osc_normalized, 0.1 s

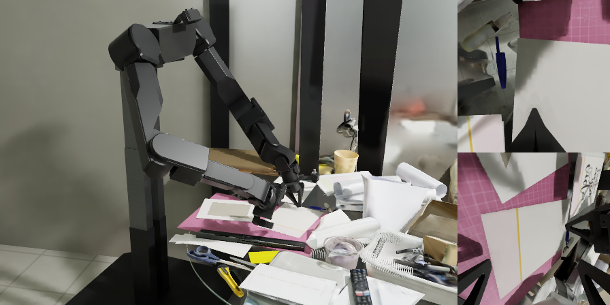R 555 -111 62, 12 70 -70, 10 69 71, 99. L 590 48 25, 34 -3 -94, -9 -100 0, 0. Base. Camera 988 -1552 813, -36 87 -34, 92 38 0

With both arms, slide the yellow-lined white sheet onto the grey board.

[0.005, 0.001, -0.015, 0.000, 0.000, 0.000, -0.99, 0.002, -0.003, -0.015, 0.000, 0.000, 0.000, 1.00, 0.000, 0.000, 0.000]
